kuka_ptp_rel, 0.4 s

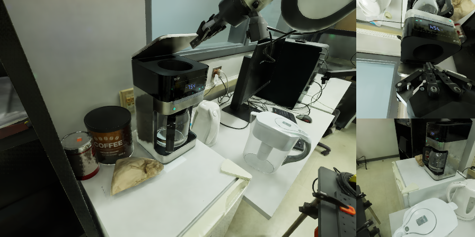R joints -4 2 8 -119 -5 165 6, 714 48 557, 71 4 -71, -6 100 0, 0. Camera 436 523 645, 46 -70 -55, -81 -59 8

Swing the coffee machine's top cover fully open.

PTP_REL {A1 -0.43, A2 7.05, A3 -0.31, A4 13.10, A5 -2.00, A6 -1.15, A7 1.41}
GRIP(0.1)
